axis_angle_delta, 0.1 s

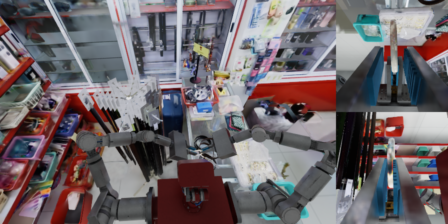R 274 -121 495, 0 76 -65, -100 0 -1, 6. L 272 -64 501, 1 -76 -65, 100 0 1, 21. Camera -103 75 1311, 64 -1 -77, -4 -100 -3

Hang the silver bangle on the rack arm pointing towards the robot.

right position: 0.1 -0.3 -0.1; gripper: 0.0
left position: 0.0 -0.5 -0.6; rotation: -0.24 0.83 0.50 0.2; gripper: 0.0
